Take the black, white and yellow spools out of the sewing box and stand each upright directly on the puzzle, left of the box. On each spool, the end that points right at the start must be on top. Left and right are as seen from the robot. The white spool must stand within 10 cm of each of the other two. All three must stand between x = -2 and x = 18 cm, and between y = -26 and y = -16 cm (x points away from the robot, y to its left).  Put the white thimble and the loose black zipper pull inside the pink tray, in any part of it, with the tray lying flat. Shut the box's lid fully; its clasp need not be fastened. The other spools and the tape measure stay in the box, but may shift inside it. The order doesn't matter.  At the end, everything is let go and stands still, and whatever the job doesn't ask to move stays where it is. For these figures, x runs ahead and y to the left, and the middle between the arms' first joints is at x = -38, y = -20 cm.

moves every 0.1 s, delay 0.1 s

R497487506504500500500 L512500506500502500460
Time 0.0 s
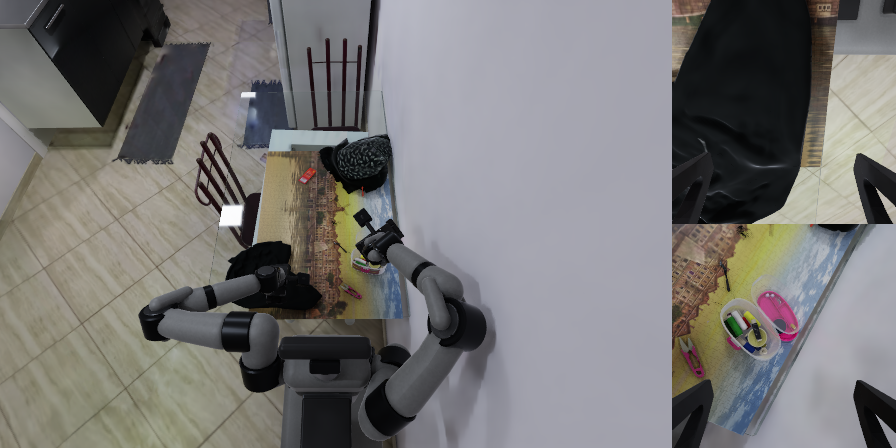C559 R534751387502583556580465549089e555664295 L452803361501600498500498400090e396715313

R492475511507499500500 L525500512500505499460
R489458519512499500500 L543499519500509498460
R487446525516500500500e504499491 L552498523500510498467
R487443526517500500500e503499493 L557498525500511497483e531512543
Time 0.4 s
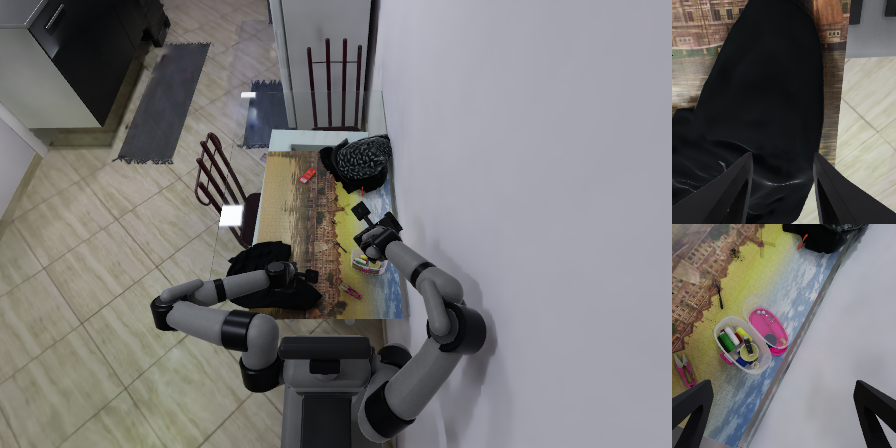C559 R530738393501575567580459544089e554663292 L464803367501600498492498400026e402720322

R489446524516500499500 L557499524500512497495e535510540
R493457519513500499500 L556499524500512498500
R489460517512499499500 L558500523500512498500
R491478509506499499500 L558502523500512497500
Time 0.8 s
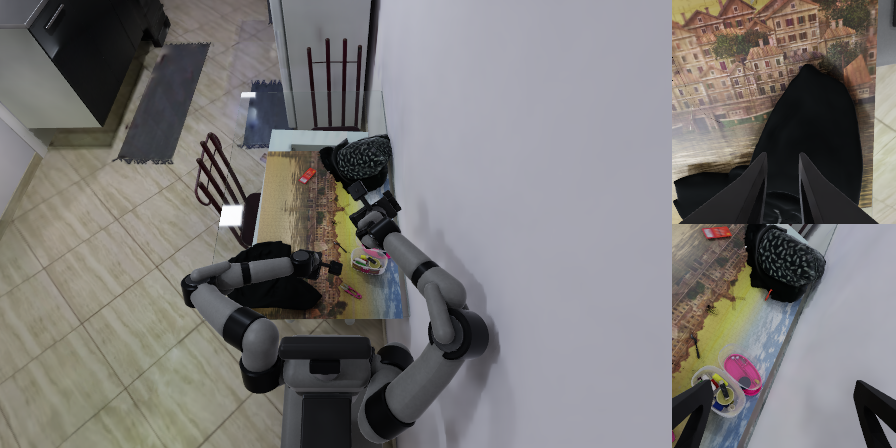C559 R528720401502562579581453535089e555662291 L485805377503600497478498403020e415725336

R495492503 L557504523500512497500
R496498501 L556505523500511497500
R496498501 L556506521499511498500
R496499500 L556508520499511498500
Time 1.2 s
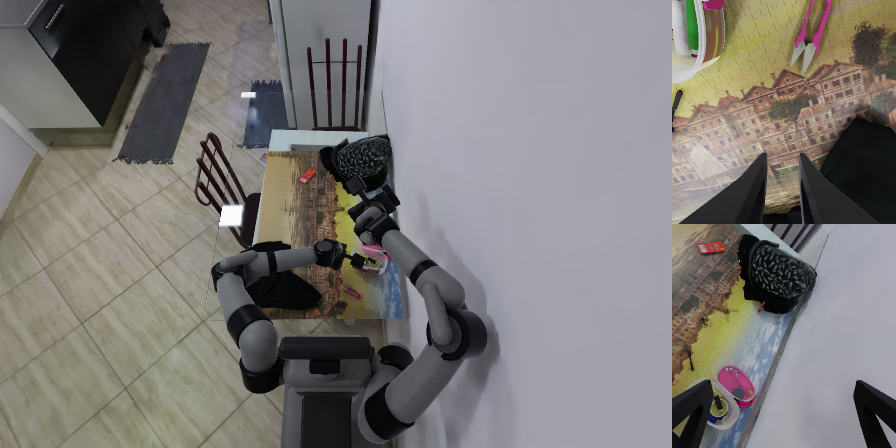C559 R527718402502560580581452534089e554662290 L505807388505600497464499407020e432731346

R496499500 L557509520499511497500
R497499500 L557509520499511497500
R498499500 L556510519499511498500
L545507513499510498500
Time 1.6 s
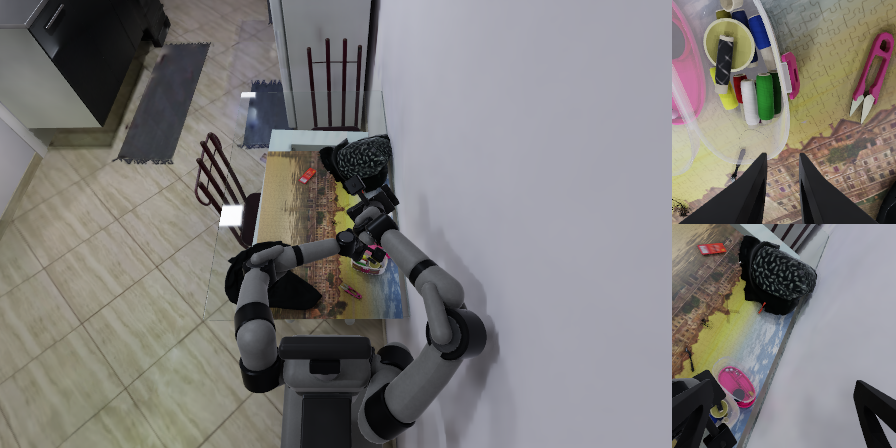C559 R526718402502560580580451535089e554662291 L525812399506600496451500413020e450735350

L536504506499508498500
L522501503499504498500
L512502502
L507500500
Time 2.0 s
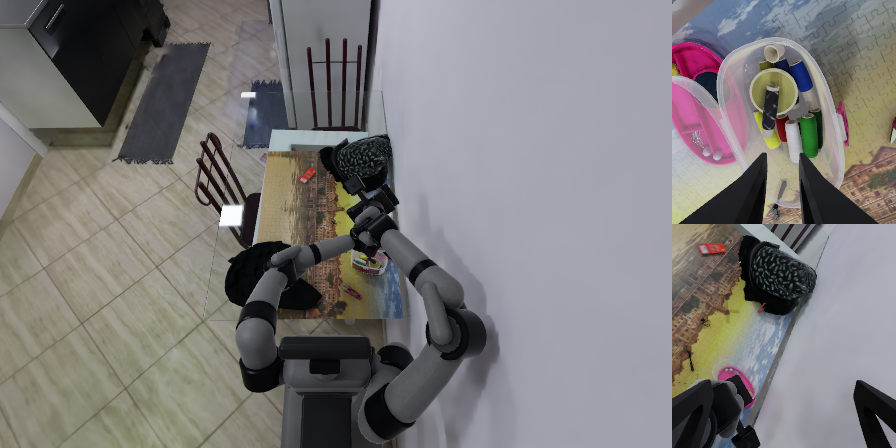C559 R526718402502560580580451535089e554662291 L535814401508600495446500416020e461737351

L504499499
L503498498
L502499499
L502499499
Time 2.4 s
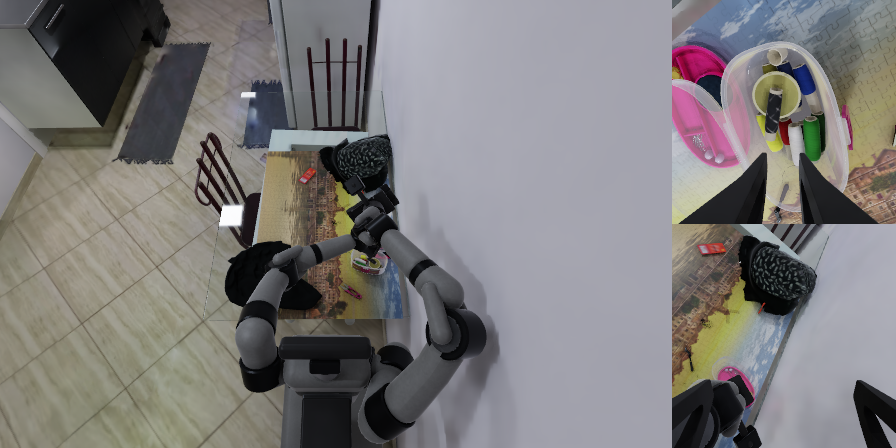C559 R526718402502560580580451535089e553662291 L535814401508600495446500416020e462737351

hold
hold
hold
L503502499506500504500
L507504498512500507500
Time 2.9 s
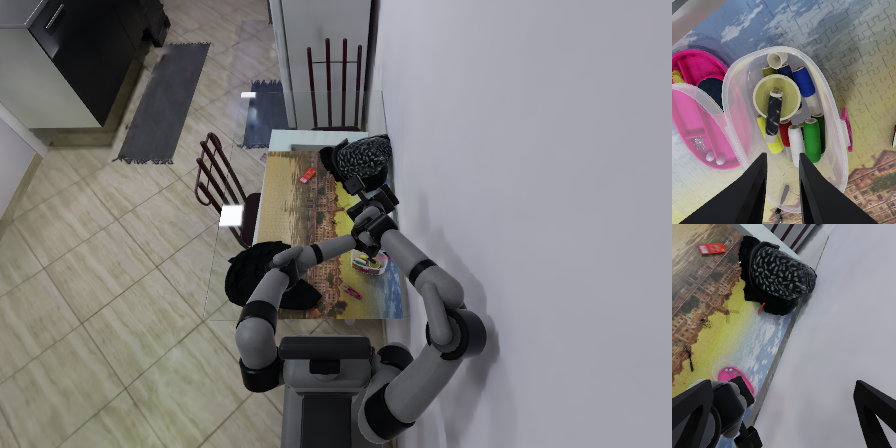C559 R526718402502560580580451535089e553662291 L535814402506600497446501416020e464738350

L512516496513500506500
L514526499512500504500
L506526500506500503500
L503519499
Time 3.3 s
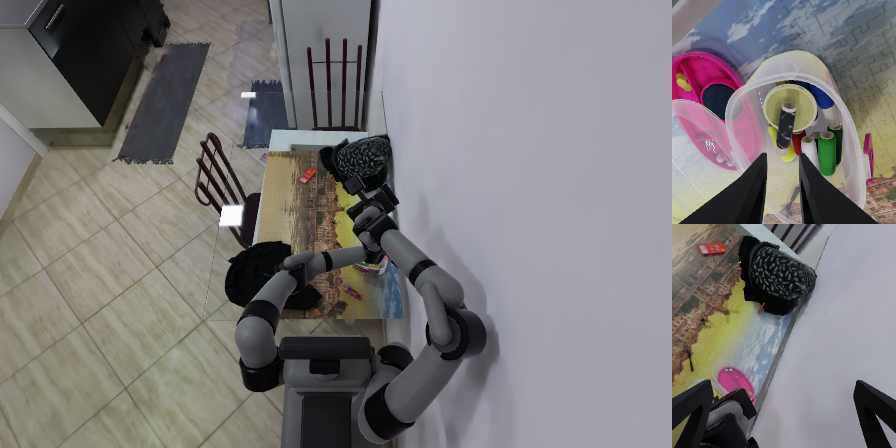C559 R526718402502560580580451535089e553662291 L540823399498599511445508417020e469740349

L502510503
L502507503
L504503500
L502500501
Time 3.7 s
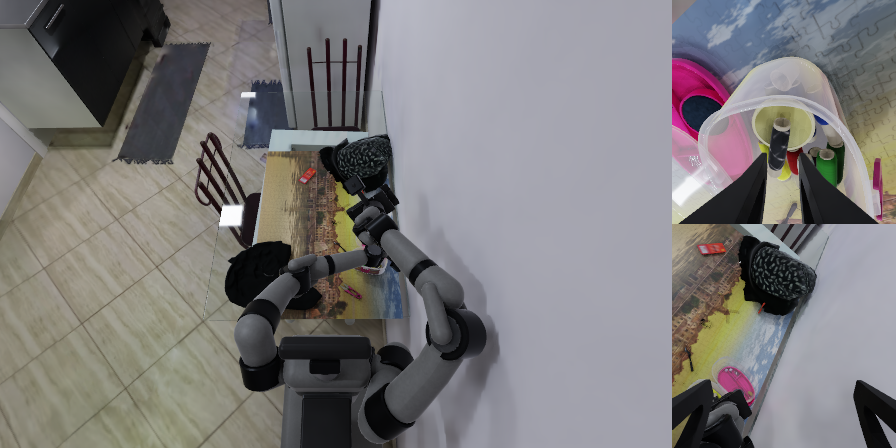C559 R526718402502560580580451535089e553662291 L539826400498599511445508417020e471742348

hold
L501499502
hold
hold
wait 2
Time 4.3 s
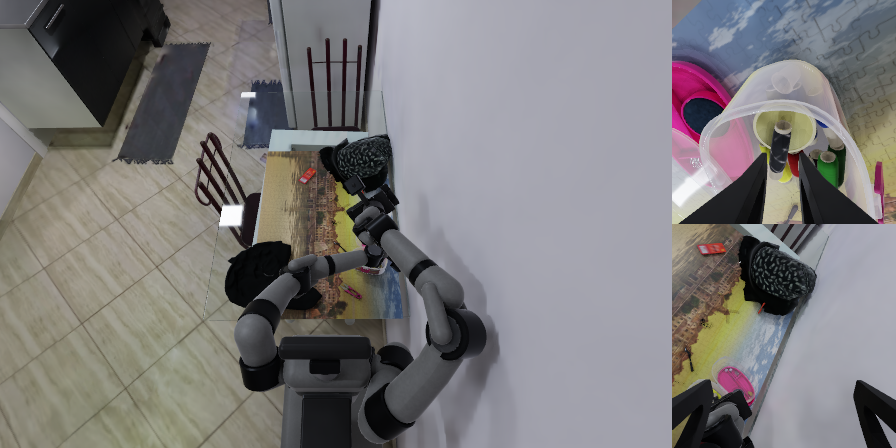C559 R526718402502560580580451535089e553662291 L539826400498599512445509417020e472743348

hold
L500506501
L500513502
L500514501
L501512499
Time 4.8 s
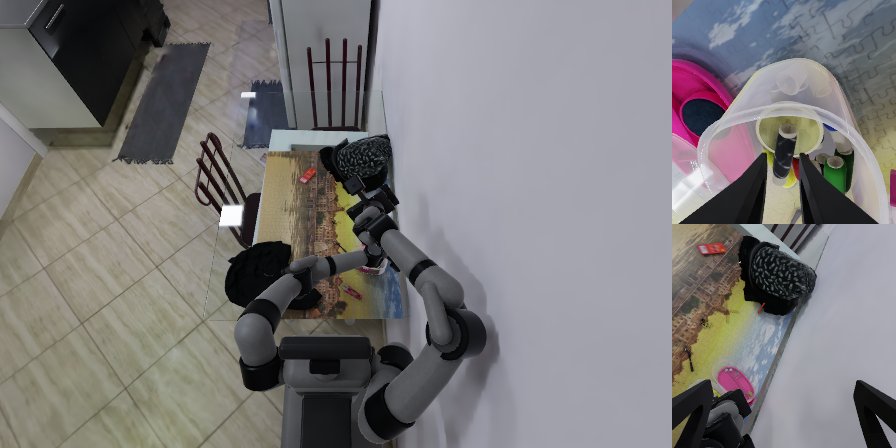C559 R526718402502560580580451535089e553662291 L539829402498599512445509417020e473744347

L503509499
L503509499
L502506499
L501502499
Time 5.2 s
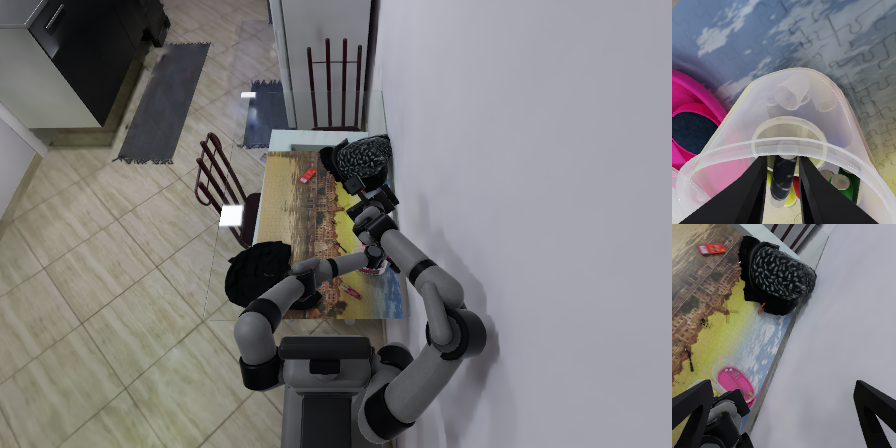C559 R526718402502560580580451535089e553662291 L539832402498599513445510417020e475745346

L500502498500500500495
L500502498500500500495
L499502499500500500495
L499502499500500500495
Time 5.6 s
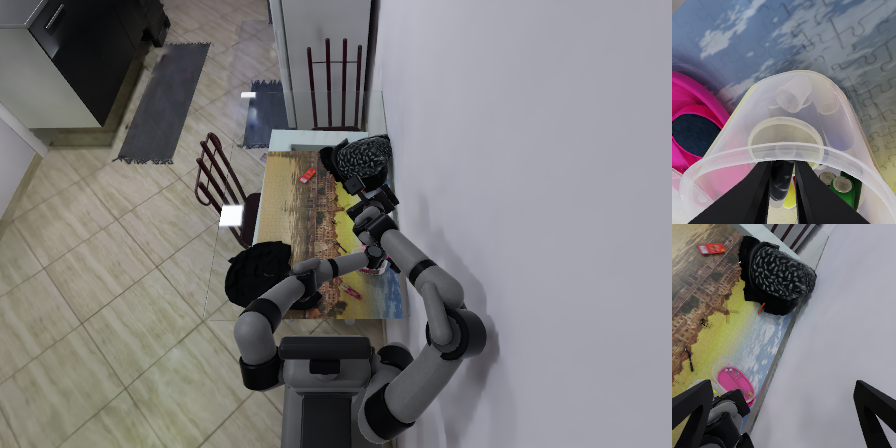C559 R526718402502560580580451535089e553662291 L540832402498599513445510417014e475745346

L500501499500500500495
L500500499500500500495
L500500499500500500495
L500500500500499500495
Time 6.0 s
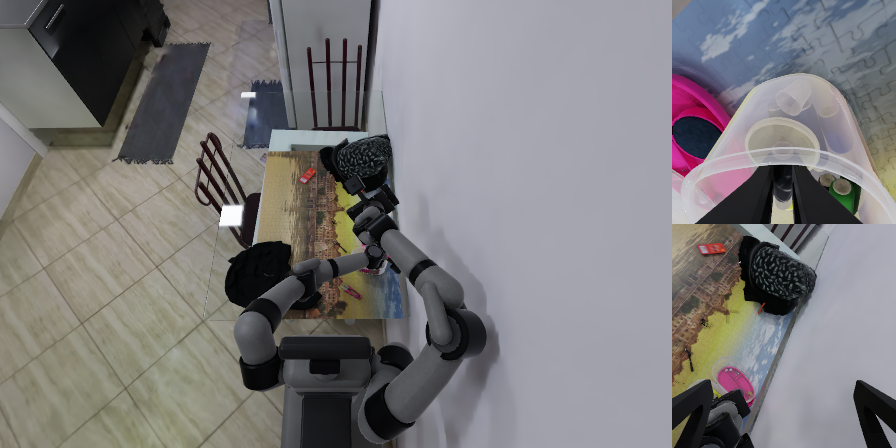C559 R526718402502560580580451535089e553662291 L540832402499599513445510417011e475745346

L500500500500499500508
hold
hold
hold
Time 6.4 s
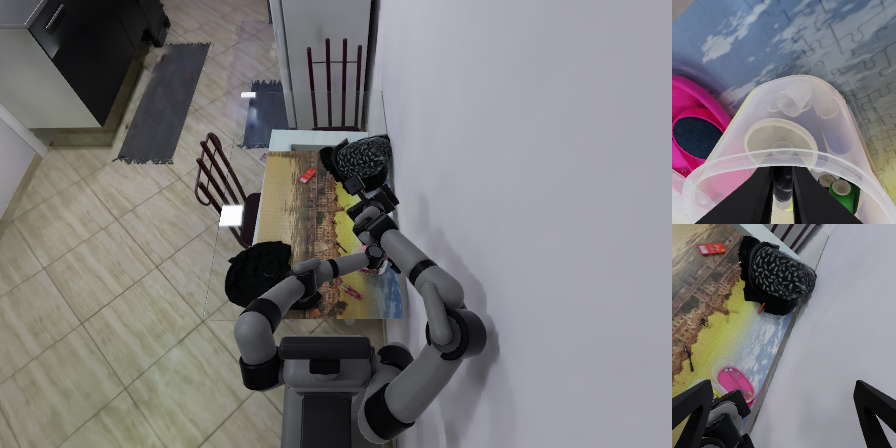C559 R526718402502560580580451535089e553662291 L540832402499599513445510417011e475745346

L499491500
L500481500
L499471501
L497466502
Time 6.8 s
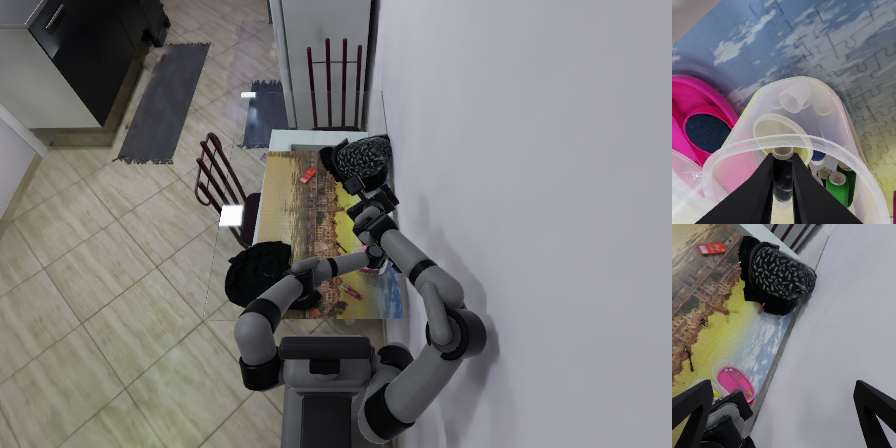C559 R526718402502560580580451535089e553662291 L541826401500599513446511417011e473743347

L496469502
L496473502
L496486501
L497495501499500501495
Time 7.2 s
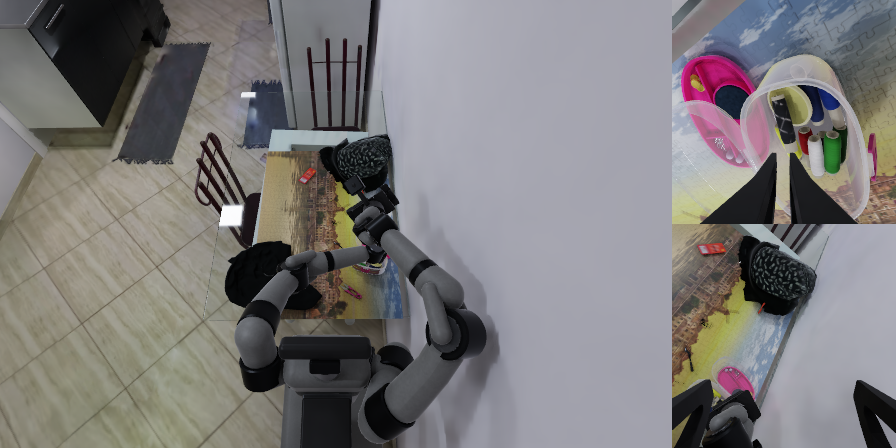C559 R526718402502560580580451535089e553662291 L541815402499599514445512417008e470738349

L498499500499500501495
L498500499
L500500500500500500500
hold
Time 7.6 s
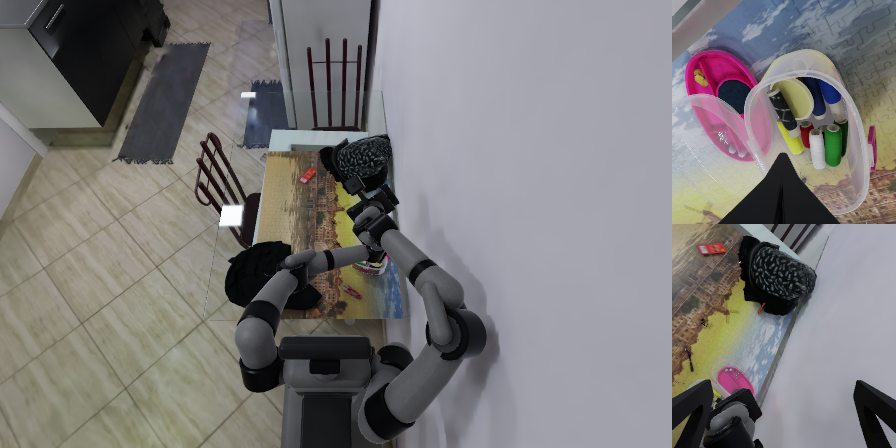C559 R526718402502560580580451535089e553662291 L541815402499599514445511417000e470738349

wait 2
L496501500502494500518
L492502501504488500518
L489505499506482500512
L485507499507478500500
L490519501505484500500
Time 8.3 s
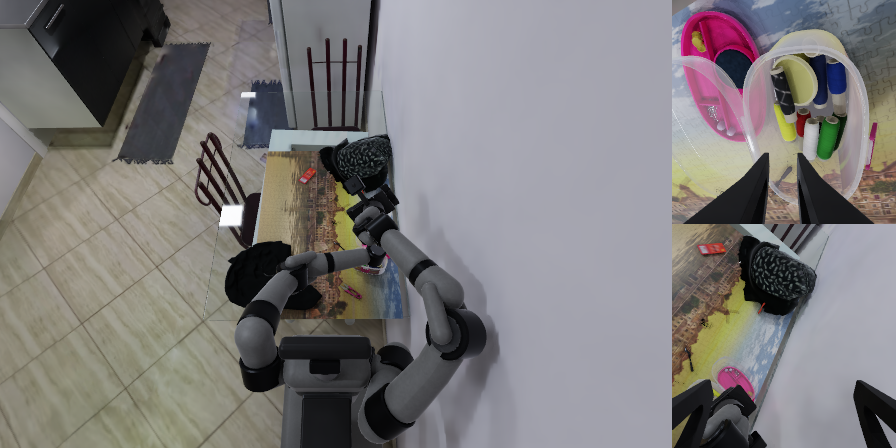C559 R526718402502560580580451535089e553662291 L534817403494598521469518407018e470741348

L498529503503491500500
L502525502501496500500
L504515500
L505506503
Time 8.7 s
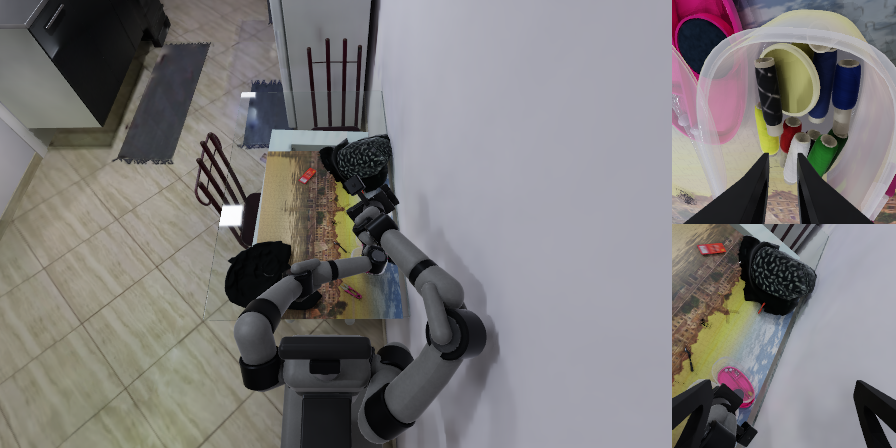C559 R526718402502560580580451535089e553662291 L533827403491597521476519405018e473746346

L505504503
L502503501
L502501500
L502499501
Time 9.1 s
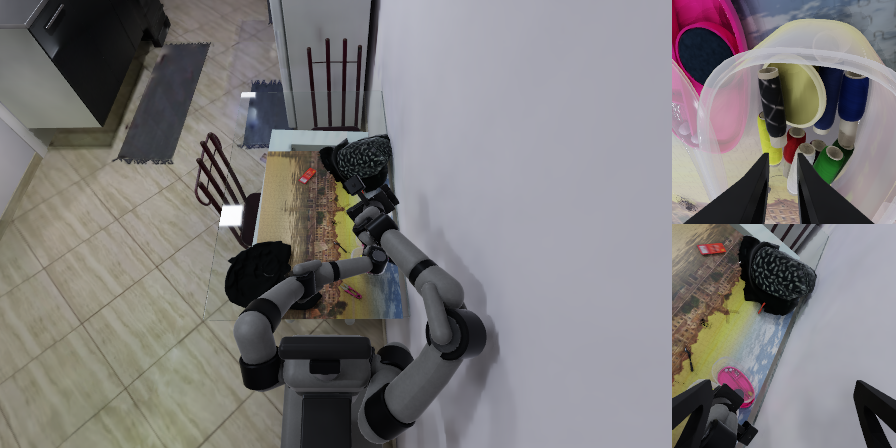C559 R526718402502560580580451535089e553662291 L533828404491597522476519405018e475747346

L502499502
L502499501
L502499501
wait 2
L503502501500500499500
L503505502501499498500
L502508502
L501509501
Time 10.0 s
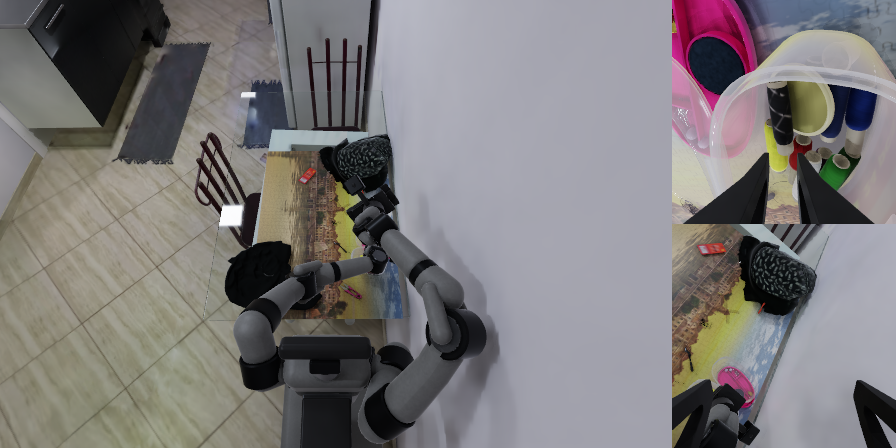C559 R526718402502560580580451535089e553662291 L534830405493597524477521405018e476747345

L502505500
L502501500
hold
hold
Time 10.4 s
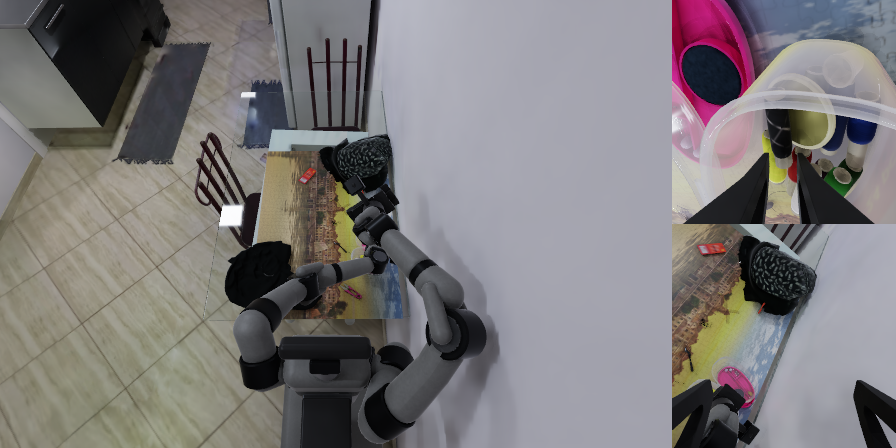C559 R526718402502560580580451535089e553662291 L535831405493597523477521405018e477748345

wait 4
L499502500
L499503501
L500505501
L501505500
L501504500
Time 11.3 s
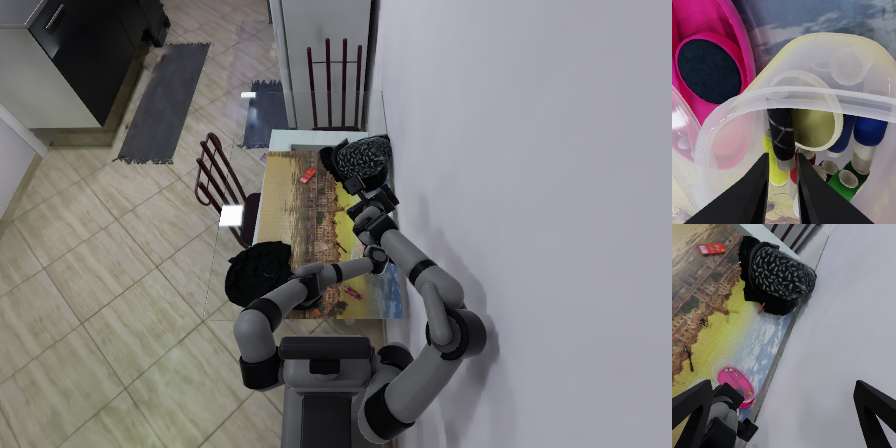C559 R526718402502560580580451535089e553662291 L534833406493597524477521405018e478748345

L501504500
L500503500
L500502498
L500502498500500499495
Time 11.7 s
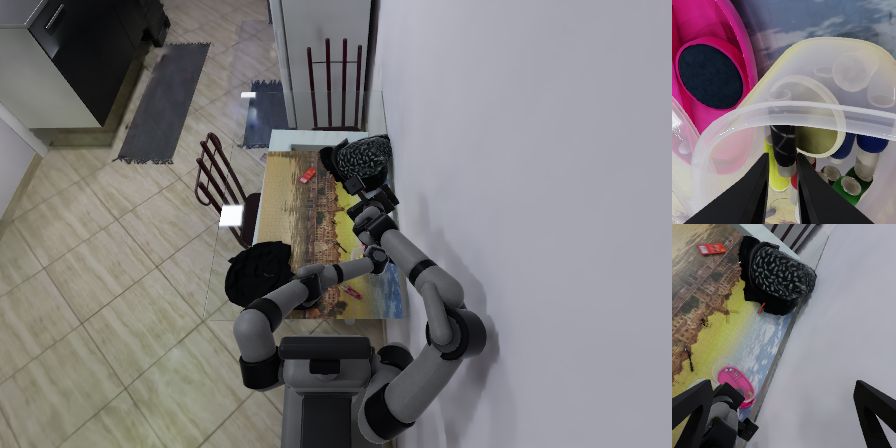C559 R526718402502560580580451535089e553662291 L535833406493597524477522405018e478749344

L500502498500500499495
L500501498499500500495
L497502499499500500495
L499501499500500500495
